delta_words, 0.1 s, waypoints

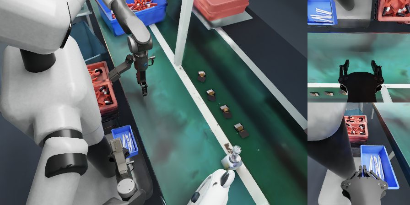R -167 844 319, -31 49 81, 94 1 35, 3. L -57 729 563, -2 100 -1, -34 0 94, 71. Camera 817, 0 83 55, 100 0 0

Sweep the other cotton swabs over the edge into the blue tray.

R right 9 up 84 near 25 tipright 1 close 3 L right 17 up 24 away 48 ccw 1 open 1
